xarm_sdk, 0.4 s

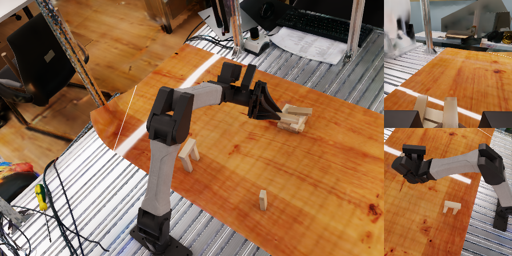R 518 -73 93, 33 -92 -19, -94 -34 3, 20. Camera -165 -516 1002, 41 53 -74, 63 -76 -19
arm.set_servo_cartesian([518.0, -73.3, 93.0, 172.1, -79.2, -62.2])
arm.set_gripper_position(235)

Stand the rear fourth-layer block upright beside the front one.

arm.set_servo_cartesian([452.3, -114.8, 103.5, 179.6, -61.9, -70.1])
arm.set_gripper_position(150)
